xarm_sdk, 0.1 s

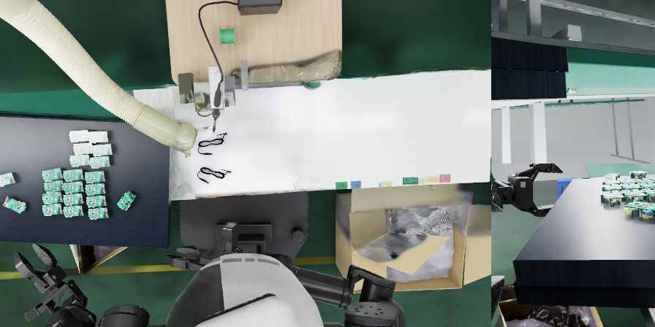R -5 220 93, 5 91 -42, -2 -42 -91, 57. L 3 709 48, 77 63 -11, 15 0 99, 92. Camera 453 -4 1176, -16 0 -99, -1 -100 0
right.set_servo_cartesian([-5.1, 219.8, 93.4, -114.7, 0.0, -3.2])
right.set_gripper_position(522)
left.set_servo_cartesian([3.5, 709.4, 48.5, 96.5, -5.4, 128.6])
left.set_gripper_position(850)

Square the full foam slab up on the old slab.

finish()
